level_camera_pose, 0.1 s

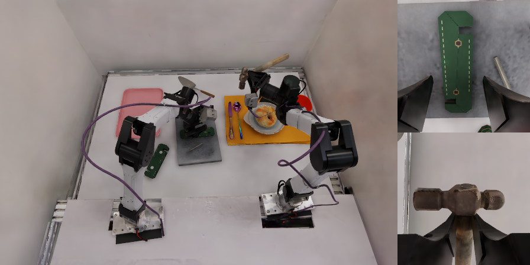R 196 680 648, -80 6 60, -1 -100 9, 20. L -25 883 511, 53 84 5, 10 0 -100, 70. Camera 954, -2 87 49, 100 2 0
R549670412420506560499400509020 L494721378553584505510500400070

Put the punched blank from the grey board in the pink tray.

R549670412420506560499400508000 L493725378553585506511499401070
